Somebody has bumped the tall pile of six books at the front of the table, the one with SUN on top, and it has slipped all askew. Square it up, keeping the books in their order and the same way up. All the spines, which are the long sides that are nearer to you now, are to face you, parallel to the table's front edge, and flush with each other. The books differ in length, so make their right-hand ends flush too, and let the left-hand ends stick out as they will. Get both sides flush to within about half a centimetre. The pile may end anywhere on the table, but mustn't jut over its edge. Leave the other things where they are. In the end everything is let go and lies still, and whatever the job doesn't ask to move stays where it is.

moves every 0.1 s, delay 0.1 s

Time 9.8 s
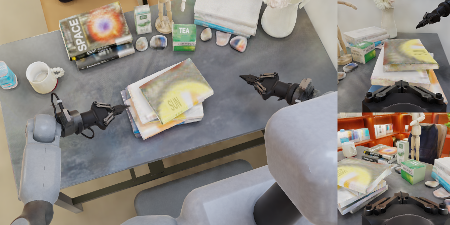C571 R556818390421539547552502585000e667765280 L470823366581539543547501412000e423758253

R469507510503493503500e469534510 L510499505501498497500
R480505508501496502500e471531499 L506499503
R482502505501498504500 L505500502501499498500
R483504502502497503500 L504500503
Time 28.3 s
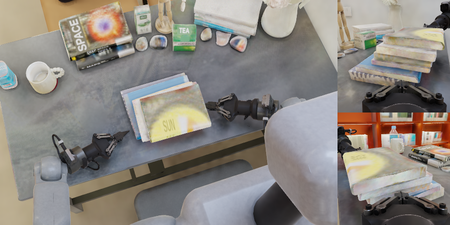C571 R525835370406531517518500598000e628793272 L468841349576530557560500420000e432767235

R514492499 L503502485500491500500
R509486492 L504502485500491499500e507494473
R495489488 L505503484500491499500e509496474
R486496490 L505504485500491499500
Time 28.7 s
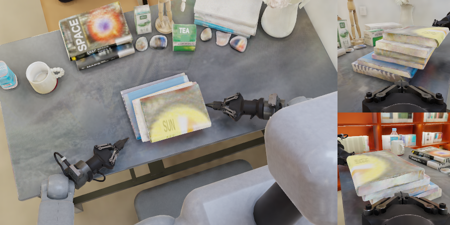C571 R529831369406531517518500598000e631791271 L468842344567530568571500430000e433764224

R488500494 L507505485500491500500
R493500495 L506505487501491500500
R506509491 L511505489501492499500
R516517485 L512506493500491499500
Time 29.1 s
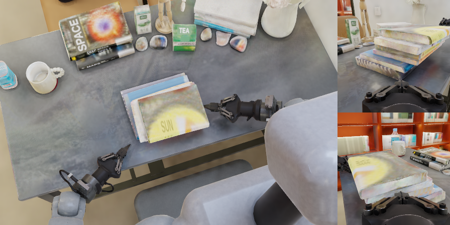C571 R527831367406530517517499598000e631791268 L469845339555529578582500443000e436762215

R520527480499500501500 L515504499500491499500
R518529480 L515503504500491500500e519510487
R510520487e508495495 L510501503500495500500e514508491
R500517490e502499499 L507500504501495499500
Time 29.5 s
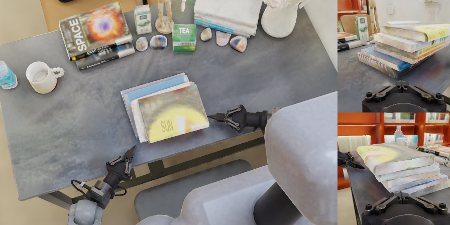C571 R533839361406529517517499598000e632789265 L474846339546529584588500452000e441764210

R495518490500499501500 L503501507501494500500
R493520489 L509501506500495499500
R490513496 L507501505500496500500
R487505501 L506500503500497500500
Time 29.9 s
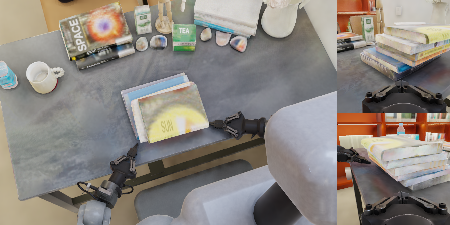C571 R531845357405528516517500599000e632790264 L475846342539528588591500460000e445766208

R488502503 L505501502500497500500
R490502502 L504501502
R492502501 L504501502500499499500
R492502501 L503501502500498500500
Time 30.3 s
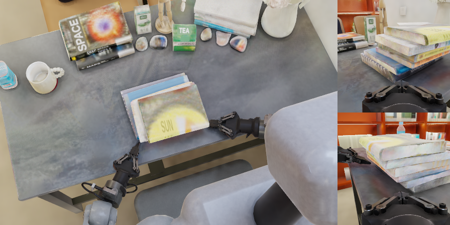C571 R527846358405528516517500599000e630791266 L476846343535528589593500463000e447767208

R493503501 L503500502
R493502502 L505500501500499500500
R494502501 L503501501
R496501501 L503501500
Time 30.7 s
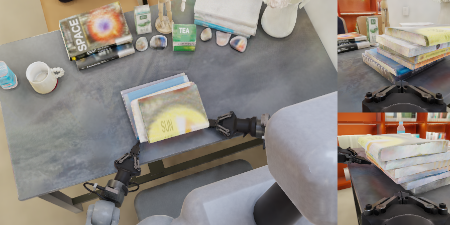C571 R525847359405528516517500599000e628792266 L477846344533528590594500466000e448768207

R498501500 L502501500
L502501500
L502501500
hold
hold
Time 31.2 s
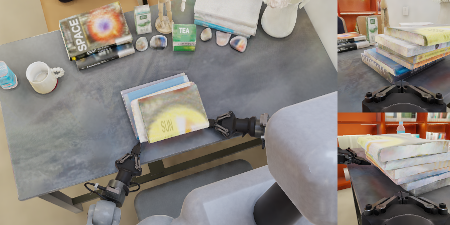C571 R525847359405528516517500599000e628792267 L477846344533528590594500466000e448768208

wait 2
R497501507 L497501507
R494501514 L495501514
R492499517 L493499517
R492499517 L493500517
R495499511 L493499514
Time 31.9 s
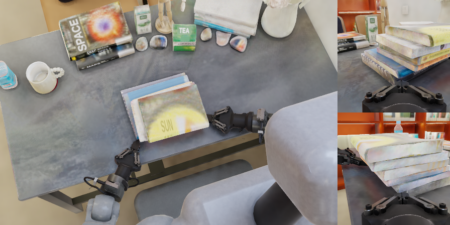C571 R522848365406529516517500599000e626793271 L476848349534529590593500464000e448771210

R497498506 L494497509
R504498490 L502497493
R510497475 L507496480
R511497469 L510498477
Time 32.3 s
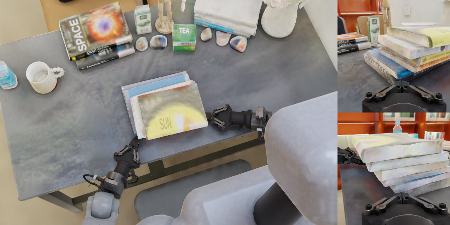C571 R522847363405528516517500599000e626793271 L476847348533528590594500466000e448771211

R506491485500500504500 L504491491503500499500
R501481500501500507500 L498481503506500498500
R499488508501500504500 L495487509504499498500
R497496512 L495496510e504506503
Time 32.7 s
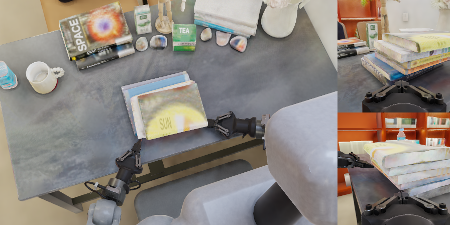C571 R524843358404523516517500599000e628792266 L478843346533523591594500466000e449769208

R496498513 L495499512
R496498513 L493499512
R497498512 L494499510
R499498508 L496499506
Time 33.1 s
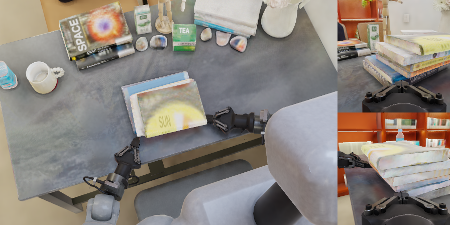C571 R523843362404523516516500599000e627793269 L477842350534523591594500466000e450771209

R503497494 L509499494
R507497482 L521498483
R509498475 L529498479
R505492487500500502500 L517491491502501499500
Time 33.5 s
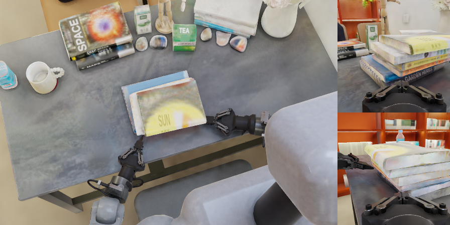C571 R524842358404523516517500599000e627792267 L482842345533523592594500466000e451770207

R501485500500501504500 L503484502504500499500
R498488509501500503500 L495488510
R496495511 L494496513
R495497514 L493498516
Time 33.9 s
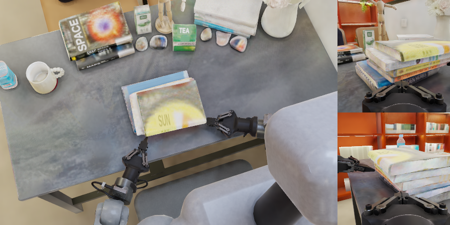C571 R524839359403520516517500599000e628791265 L483838347533519592594500466000e452770206

R495498516 L493500516
R497498512 L494499511e504507506
R499498508 L496499506e504505502
R504497494 L502498494
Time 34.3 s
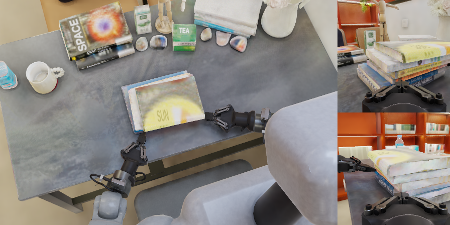C571 R522839363403519516516500599000e627792268 L482838352533519592594500466000e452772208

R509496484 L507497485
R507492488 L507492491
R502488499 L500487502
R498489509 L494488511
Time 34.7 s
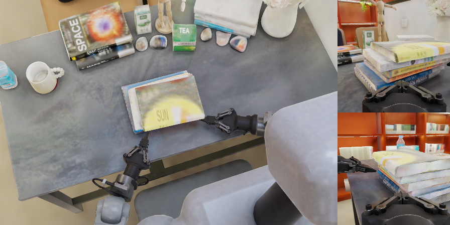C571 R524837360403519516517500599000e628792266 L484837349533520592594500466000e453771206

R497494512 L494495513
R497497510 L496498510
R498498508 L497500506
R504498491 L492499490
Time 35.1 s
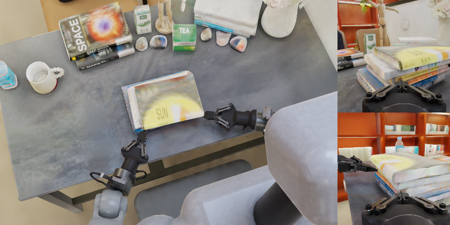C571 R523835363403519516517500599000e628792267 L483835353533519592594501466000e451771208

R508497477 L487498477
R506490483 L490491484
R502483497 L496482500
R497485513 L497484509e500500500
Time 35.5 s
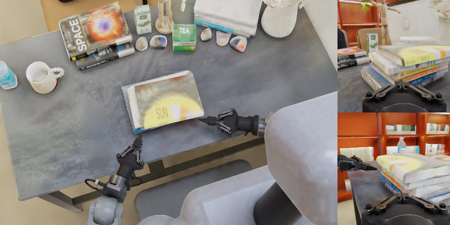C571 R524832358403519517517500599000e629791264 L479831348533520592594500466000e449767205

R495495518 L496493510e503505503
R496498515e500503514 L497498508
R498498509 L496499505
R503498495 L511499495
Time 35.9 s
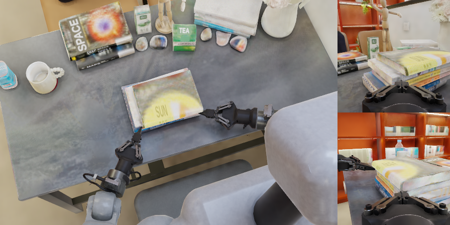C571 R523831363403519516517500599000e629791267 L479830351533519592594500466000e450768205

R507497486 L524498486
R507498484 L526498486
R503490494 L511490496
R500481503 L500481504
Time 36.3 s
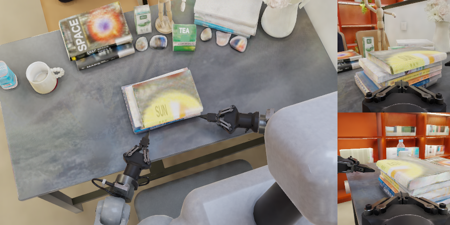C571 R524830359403519516517500599000e631790265 L485829347533520592594500466000e451767203

R498484510 L495485513
R496493514 L494493518
R497497511 L495498513
R499499506 L497500506
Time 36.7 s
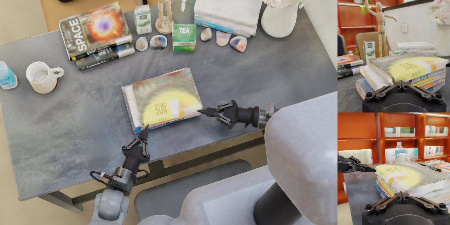C571 R523826363403519517517500599000e631790266 L484825352533519592594501466000e450767204

R504499491499500495500 L495500487495503501500
R507498481498500491500 L491499474491505502500
R507495477499499492500 L490496473492505504500e483469486
R506497483500500494500 L496496481495503503500e492479489
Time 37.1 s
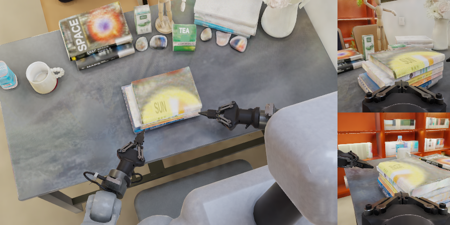C571 R524825359405527516517501599000e633789264 L481825346537528589592500462000e444760203

R507485483499500490500 L494484480491504503500
R508473480498500486500 L491473476486507505500
R504474487501499492500 L496475488493506504500
R501489494 L503489497
